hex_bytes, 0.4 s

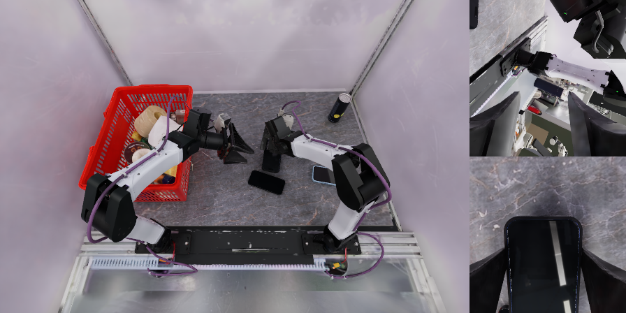R 146 797 495, 3 78 63, 98 12 -19, 75. L 22 618 356, 92 40 6, 39 -91 12, 48. Camera 851, -2 87 49, 100 3 0

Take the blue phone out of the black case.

7957FA69EAD58125B198E8008008008008008006E4
